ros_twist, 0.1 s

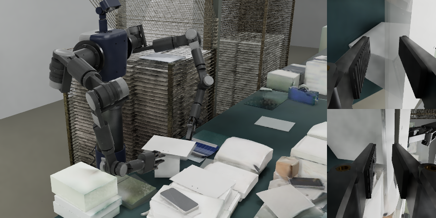R 412 -236 137, 16 94 -29, 5 28 96, 18. L 476 11 145, -1 -75 -66, -1 -66 75, 31. Camera 943 -1677 951, -32 88 -34, 94 34 0

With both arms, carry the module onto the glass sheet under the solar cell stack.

right_twist: {linear: {x: -0.011, y: -0.004, z: -0.010}, angular: {x: 0.00, y: 0.00, z: 0.00}}
right_gripper: {position: 0.019}
left_twist: {linear: {x: 0.000, y: 0.000, z: 0.000}, angular: {x: 0.00, y: 0.00, z: 0.00}}
left_gripper: {position: 0.033}
